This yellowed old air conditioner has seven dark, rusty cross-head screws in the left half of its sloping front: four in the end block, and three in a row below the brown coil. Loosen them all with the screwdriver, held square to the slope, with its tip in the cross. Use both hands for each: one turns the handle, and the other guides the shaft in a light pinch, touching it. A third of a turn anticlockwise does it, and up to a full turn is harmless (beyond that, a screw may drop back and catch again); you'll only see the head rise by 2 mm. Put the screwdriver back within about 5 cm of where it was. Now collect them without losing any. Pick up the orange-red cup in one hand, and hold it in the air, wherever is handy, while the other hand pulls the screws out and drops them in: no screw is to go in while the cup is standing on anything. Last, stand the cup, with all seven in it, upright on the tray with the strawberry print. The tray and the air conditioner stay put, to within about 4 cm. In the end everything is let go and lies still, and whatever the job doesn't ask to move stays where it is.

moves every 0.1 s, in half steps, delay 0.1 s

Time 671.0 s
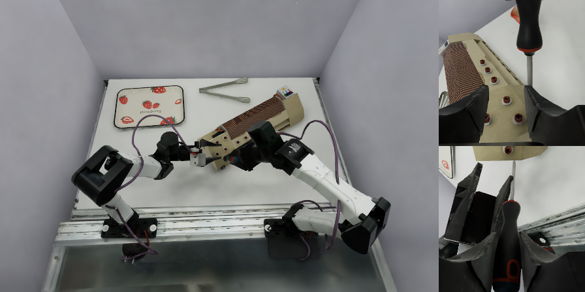C560 R515683346458580544544560433026 L508698359600505505501554416039

R506504505 L498514481495504502500
R506504505 L498514481495506502500
R506504505 L498514481495506502500
R506504505 L499512482497504501500
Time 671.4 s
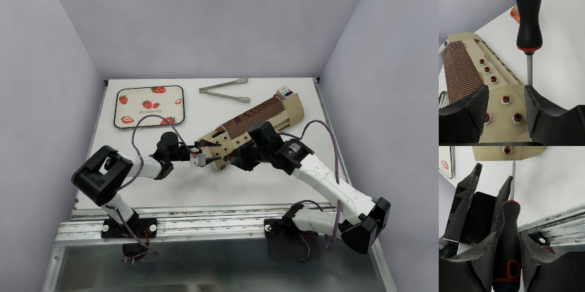C560 R515683346459580544544559433026 L508698359600505505501554416039

R504502506 L500508485
R501500507 L501506487
R499498506 L503500493
R499514482490496498490 L504478515507496494500
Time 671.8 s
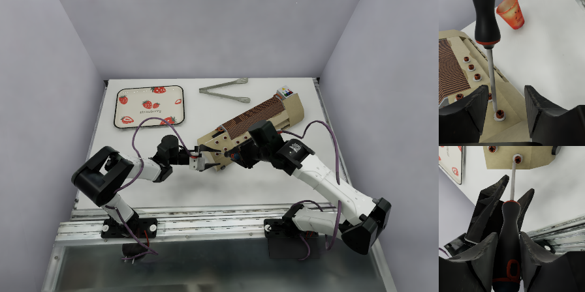C560 R516682349461577550542563435026 L507702355600508501497550413040

R500516480487496499490 L503478517507496494500
R500516480487496499490 L503478517507496494500
R500516480488496497490 L503478517507496494500
R500514480490496498490 L503478517507496494500
R500514480490496498490 L503480517507496494500
R501514483490496498490 L502482514507496494500
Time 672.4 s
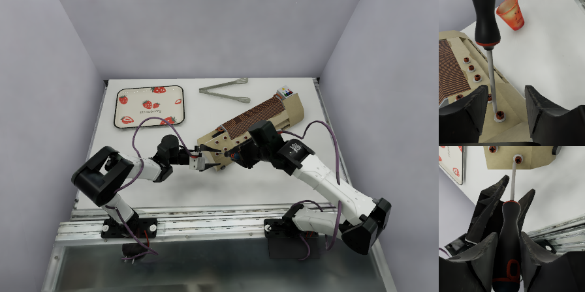C560 R516682349461577550542563435026 L507701355600508501497550413040

R503514484490496498490 L501488512506496496500
R504514486491496496490 L500494509
R503514488494496495490 L499498506
R503510493 L499500506
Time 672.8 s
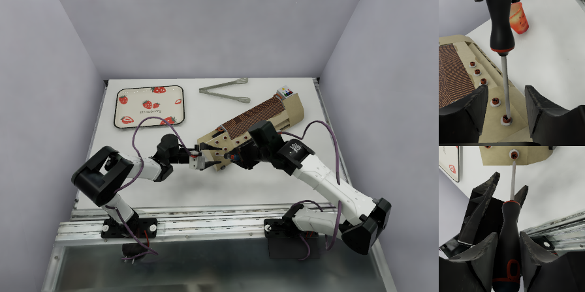C560 R516682347460579547542562434026 L508699356600506501498552415040

R502508496 L499502506
R500504500 L499502506
L500502504
hold
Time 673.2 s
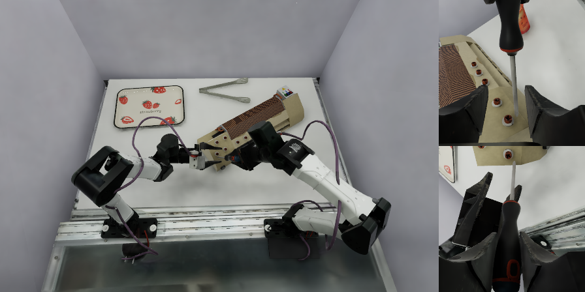C560 R516683347461580545543560433026 L508699356600505502499552415040

L499504502
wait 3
R503494512509508500490 L497504497
R506490520515514500490 L495504496499502502500
R504488520517516501490 L494502495
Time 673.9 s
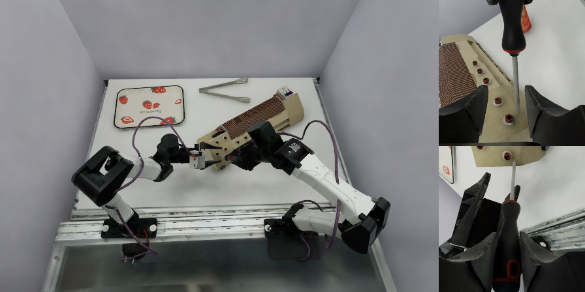C560 R516684347461580545544559433026 L508699356600505502499552415040

R500486515519514502490 L493502492
R497488507515510505490 L491502496
R495494502514508504490 L488500497500500500500
R495502497507504503490 L496500500500498500500
